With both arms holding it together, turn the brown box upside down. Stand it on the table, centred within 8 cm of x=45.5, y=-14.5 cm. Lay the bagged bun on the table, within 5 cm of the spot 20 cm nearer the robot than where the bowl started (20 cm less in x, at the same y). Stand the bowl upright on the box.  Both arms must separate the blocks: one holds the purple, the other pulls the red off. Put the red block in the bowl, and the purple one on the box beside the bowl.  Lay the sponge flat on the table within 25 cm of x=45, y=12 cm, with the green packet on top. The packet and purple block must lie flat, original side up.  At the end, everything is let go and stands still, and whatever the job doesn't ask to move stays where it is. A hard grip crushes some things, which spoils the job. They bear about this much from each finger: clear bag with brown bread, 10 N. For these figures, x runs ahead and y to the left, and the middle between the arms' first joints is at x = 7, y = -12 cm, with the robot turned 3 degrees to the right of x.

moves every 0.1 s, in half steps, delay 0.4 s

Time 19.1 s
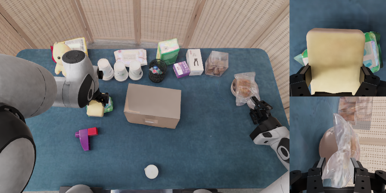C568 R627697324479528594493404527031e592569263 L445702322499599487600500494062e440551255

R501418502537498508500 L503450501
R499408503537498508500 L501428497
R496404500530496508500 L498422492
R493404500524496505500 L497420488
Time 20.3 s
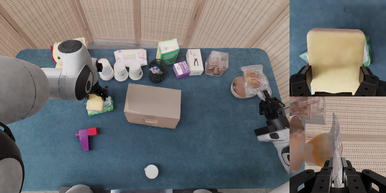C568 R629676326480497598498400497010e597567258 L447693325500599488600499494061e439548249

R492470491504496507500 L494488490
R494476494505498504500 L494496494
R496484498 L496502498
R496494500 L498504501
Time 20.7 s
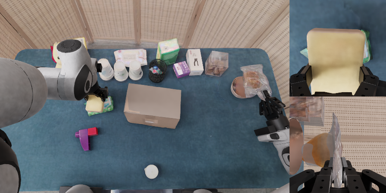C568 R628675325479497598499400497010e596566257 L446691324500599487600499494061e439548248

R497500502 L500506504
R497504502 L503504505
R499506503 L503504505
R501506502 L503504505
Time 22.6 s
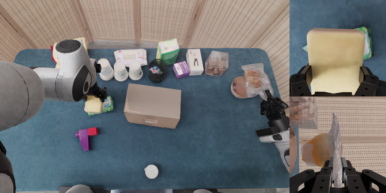C568 R627672324478495597501400495010e596565255 L446690323499599487600500494061e438547246

R499504463 L457506490500508500490
R499504427 L413512482500514500490
R497504395 L377518472499520498490
R497506368 L346524463501526497490
R496508354497502499500 L331526457501528497490
R494520360 L357536461501526497490
R492530371495502499500 L389546465501522497490
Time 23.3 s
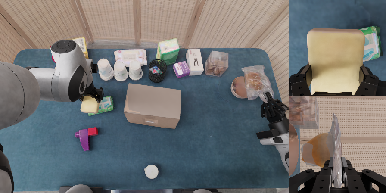C568 R628672320478495597501400495010e598565254 L439691322498599487600501492061e437547246

R491548385492500498500 L440562477499516498490
R488560396491498496500 L475574485499512498490
R489566409489498497500 L497570490499510498490
R489568418489496497500 L503560494499508498490
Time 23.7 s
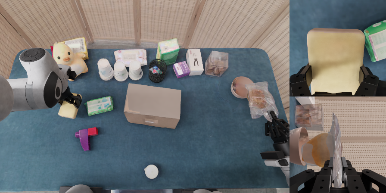C568 R628675300479496598501400496010e604566250 L415695318497599487598501482061e432548247

R493562441485496495500 L505538497498506497490
R496556458483496494500 L504520500500504496490
R498548476480494493500 L505506504500504496490
R496544486475494494500 L505500504501504495490
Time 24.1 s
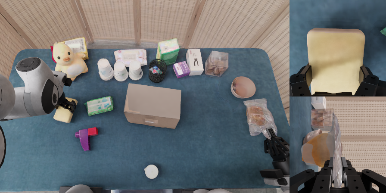C568 R628683285480501598500400501010e611571248 L409703316496599487598501478061e430550254

R496532493480494493540 L505500504501504495524
R495520496484494496540 L505500501501504495524
R495514499488496495536 L503500501500502496524
R496510498489496497528 L500502500501502497515
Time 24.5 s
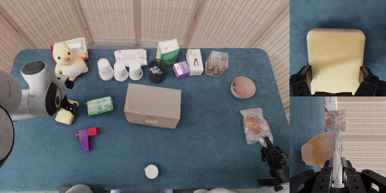C568 R628691279481507598499400507010e614576249 L410707315495599487597502477061e431552257

R498508497491498496519 L499476498501500497507
R500508496491498496510 L499452498
R505500476489498497500 L513414502500508500500
R509494456486498496500 L526380501500518500500
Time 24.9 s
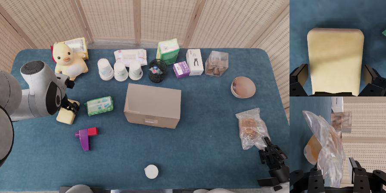C568 R627693278479511597498401511036e614576250 L410707316497599487597500475081e430552257

R513484427485500497500 L571380507500552500500
R518474408485500497500 L613392511502584499500
R515442438478484485500 L646418512502606499493
R511414475470466473500 L661440506500618500493
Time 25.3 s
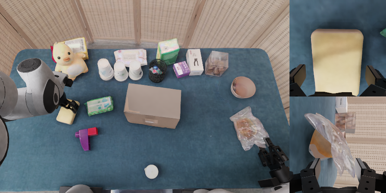C568 R628695277479516596496401515050e613575250 L410703317497599488597499474085e430551254

R506382538463444457500 L646456500498612501500
R502360591458428448500 L627464500499604503500
R499376642460424447500 L587470498499580503500
R499400669463428448500 L557474499499562503500
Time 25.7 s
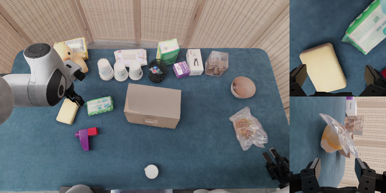C568 R631693264475527593489404526050e609569246 L426688323495600492578499438080e434546242

R502440675467436452493 L524480498499536505500
R506476665467440455493 L503484494499520505500
R513504657463442457493 L495488491499510505500
R520522653458442455500 L492488491499506505500
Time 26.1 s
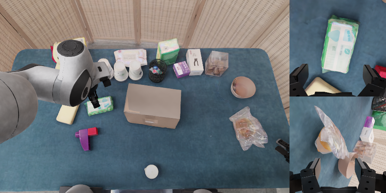C568 R633678275455557569453419536050e587551237 L448684324494600496538499408078e437545239

R527532653455444455500 L492488491499504505500
R534536656455444455500 L492488491
R537538647456448456500 L494490490
R540538636460452459500 L496492493
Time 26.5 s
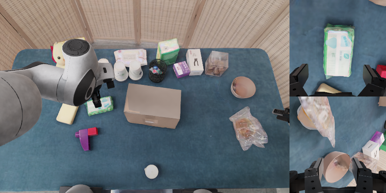C568 R632670303453576545425439525042e577548234 L450683325494600497528499404078e438545238

R536536602466464469500 L499496494
R531530572471474478500 L499500494
R525524531478486490500 L500502496
R520516507484494496500 L500504496
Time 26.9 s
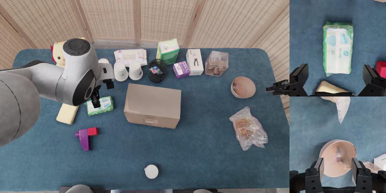C568 R634671327464591518408462509041e573554252 L450682324492600497525499403078e438544237

R514512492488500500500 L501504497
R510508485490502503500
R507506484490504503500
R507506484490504503500
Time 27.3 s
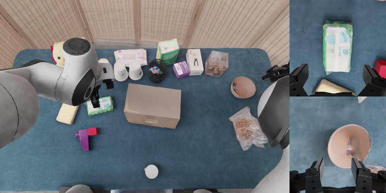C568 R636674340475597505403475498041e571562265 L449681324491600497526499403078e438544237

R506506490492502502500
R504506495
R500506500
R498504504
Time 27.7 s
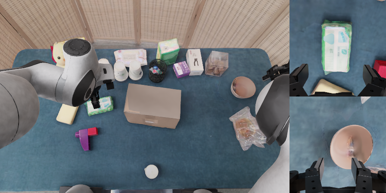C568 R637674340475597502403475498041e571563266 L449682323491600496527499404078e438544237

R495502503
R497500502
hold
hold
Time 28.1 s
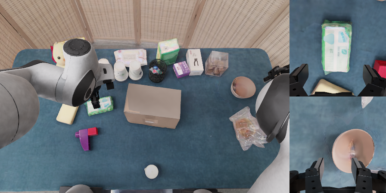C568 R638675339475597500403475499041e572564267 L449682323491600496527499404078e438544237

hold
hold
hold
hold
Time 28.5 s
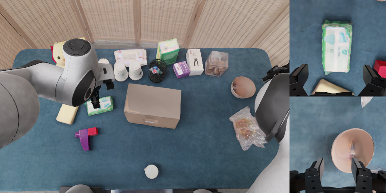C568 R638676339475597499403475499041e572565267 L449682324491600497526499404078e438544237

hold
R497518502 L500524500
R496538505 L502548499
R495566507503500501494 L502580499
R497592511502502499494 L502604499497502499500
R498604513 L498608501
R495606512 L495604503
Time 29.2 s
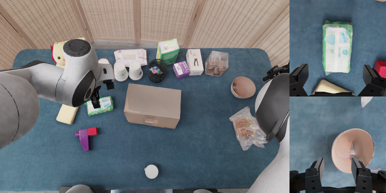C568 R637676339474597499403474499041e572565268 L450682324491600497526500403078e438545238

R494596510 L492594507
R493582509506498499500 L492586510
R497564506508498498500 L491570512
R500552507508498498500 L492558514
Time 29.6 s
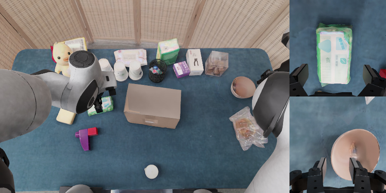C568 R636686340473596498404473500034e573568271 L450694322492600498525500403078e439547246

R503534505508500498500 L494540517
R505522504508500498500 L496526516
R507514505508500498491 L497520511
R507512505508500498491 L496516509
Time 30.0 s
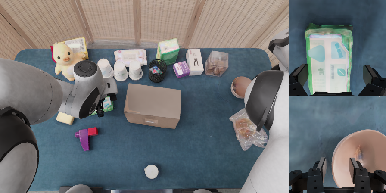C568 R633697340473596497404473501034e574573275 L449705321492600497525499403078e441551255

R507512505508500498469 L498514508498498501460
R507512505508500498474 L498514508498498501460
R505510501506498499478 L498514508498500501460
R503510498504498500488 L497512506498500501465
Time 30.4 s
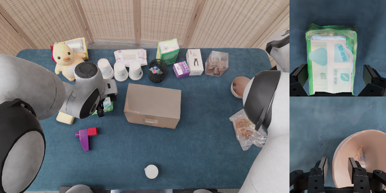C568 R633699340473596496404473501028e574574276 L449707322492600498525500403078e441553258

R501506497502498499495 L498510504498500501472
R501504497502500499495 L498510504498500501472
R501486497501500497495 L498488504498500501472
R501468497 L498468504
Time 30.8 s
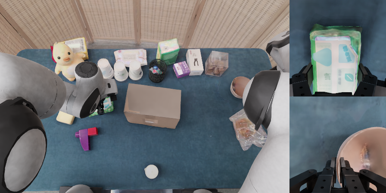C568 R634700341474596500404474500005e574575276 L449708323492600497525500403058e442553259

R501438497 L498436504
R496410498 L498406501
R493404495 L499396498
R487408489 L500398493
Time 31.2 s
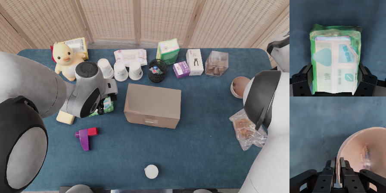C568 R634700341474596500404474499005e574574276 L449708323492600497525499403058e442553259

R481432483493502504495 L504422486
R482454481491502505495 L506448483
R482470481489502504495 L507468477
R484476481489502504495 L508478474
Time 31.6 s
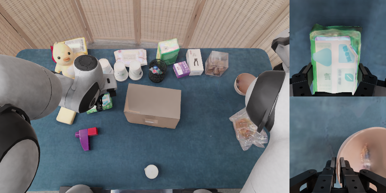C568 R636693343476597503403476498005e573572274 L448701325490599497526500403058e441551255

R485478483490502503495 L506482475497502495490
R486476485489504502495 L507480477
R488476488492504502495 L505480481
R491480493 L500482488
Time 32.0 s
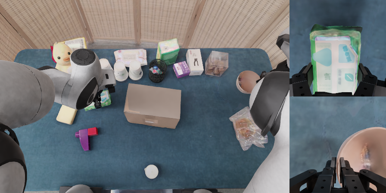C568 R636688343475597504403475497005e573569271 L448695326489599498526501404058e440548249

R495488496 L497486495
R499496498 L496494498
hold
R501506497 L499504503
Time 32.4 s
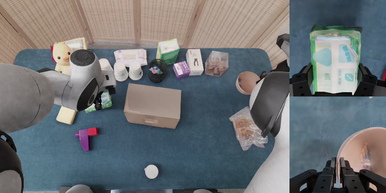C568 R634686341474597500403474499005e572568271 L449694324491600496526499403058e440548247

R500506500 L502506503
R501504502 L502506503
R502502503 L502506503
R502502503 L500506504
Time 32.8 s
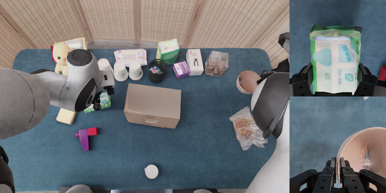C568 R634685341474597500403474500005e572567270 L448692323492600497525499403058e439547245

R502502503 L500506504
R502502503 L500506504
R502502503 L500506504
R502502503 L500504504
R502502503 L501502506
R502502503 L501500506
R502502503 L501500506
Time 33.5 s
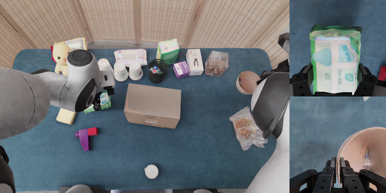C568 R634685340474596500404474500005e572567270 L449692323492600497525499403058e439547245

R502502503 L500500504
R502502503
R502502503
R502502503
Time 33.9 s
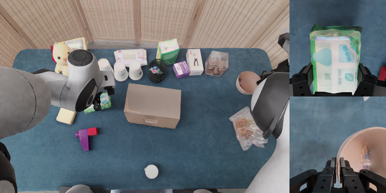C568 R634685340474596500404474500005e572567270 L449693323492600496525499403058e439547246

R502502503
R483488498 L485498497500486500490
R464474493 L466498494500474500490
R424446482 L435496487501448502490
R391420469 L408496482501428502490
R360398455 L382494472499408503490
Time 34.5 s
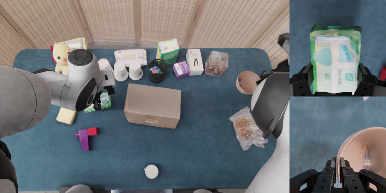C568 R633685341474596500404474500005e572567269 L449693323492600496526499403058e439547246

R343384446 L369490463498396501490
R331386437504504502495 L365486459498390501490
R328392432505504504495 L368482457498390501490
R323408427506504506495 L396492461498408501490
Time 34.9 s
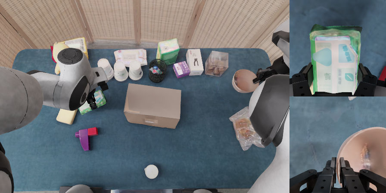C568 R625680341475597498403475498005e568562265 L439693323493600495549499413058e437547246

R320422427504506507495 L424504466498426501490
R318440426504506507495 L465524472497452499490
R314454428504504507495 L492542479497474499490
R315470430505504504495 L505548485498486501490
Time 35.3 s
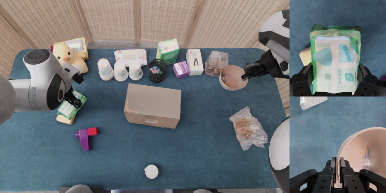C568 R603664337477597498403477498005e564550246 L417693320496600492587500451058e432547246

R318482430505504504495 L507548491498492501490
R321488431504504502495 L508534493
R325492431504504502495 L510518497
R354502440503506501495 L509506499
